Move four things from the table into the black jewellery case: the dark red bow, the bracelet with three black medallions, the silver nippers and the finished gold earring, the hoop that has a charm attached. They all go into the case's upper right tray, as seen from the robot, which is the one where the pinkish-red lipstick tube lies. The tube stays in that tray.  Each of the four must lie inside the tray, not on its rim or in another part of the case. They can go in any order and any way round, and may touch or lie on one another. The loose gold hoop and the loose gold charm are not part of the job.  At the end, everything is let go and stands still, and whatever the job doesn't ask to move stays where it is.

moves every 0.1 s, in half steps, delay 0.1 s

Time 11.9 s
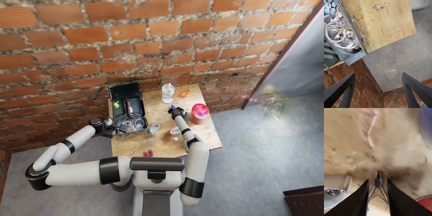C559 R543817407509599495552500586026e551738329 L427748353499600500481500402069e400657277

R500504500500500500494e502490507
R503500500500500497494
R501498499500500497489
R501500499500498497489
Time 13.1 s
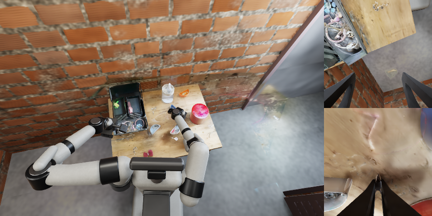C559 R543818407509599495551500586009e551737330 L427748353499600500481500402069e400657277

R500464500
R499450504
R499462507
R502482507
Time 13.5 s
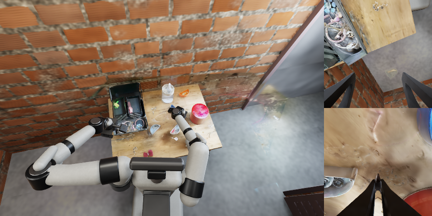C559 R543812407509599495551500586009e554737329 L427748353499600500481500402069e400657277

hold
hold
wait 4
R490466502499484499500
R482432502498466496500
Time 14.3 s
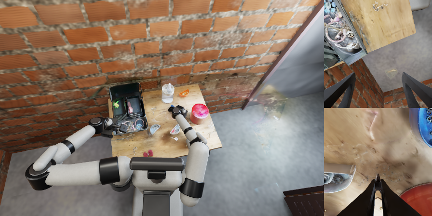C559 R543810406509599494550500587009e556735329 L427748353499600500481500402069e400657277

R465416515501450493500
R456418522501442490500e533436527
R439434517501440490500e517434532
R435436522502440491500
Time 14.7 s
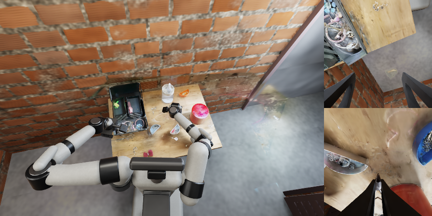C559 R533797406515599496517502599009e562728331 L427748353499600500481500402069e400657277

R432438528505440491500
R426442522505438491500
R420446517505438491500e485444529
R416442519505438491500e480438531
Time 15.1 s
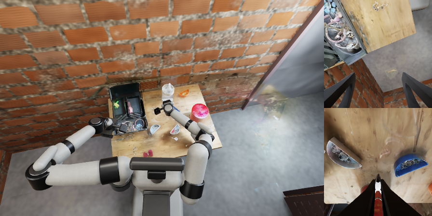C559 R519787409521598504474501597009e561719336 L427748353499600500481500402069e400657277

R418436528508438494500
R424440528508440494500
R422448521508440494500
R419448518508438494500e467450522
